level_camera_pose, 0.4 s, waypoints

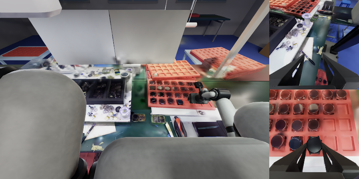R 422 556 432, 4 85 53, 100 0 -7, 45. L -303 464 165, 74 61 27, 35 -1 -94, 55. Base. Camera 635, 0 72 69, 100 0 0
R605639358504585553600500493045 L424616291574561527535499406055 B500500500

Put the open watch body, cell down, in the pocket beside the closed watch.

R604644358504584554600500492035 L424616291574561526535499406056
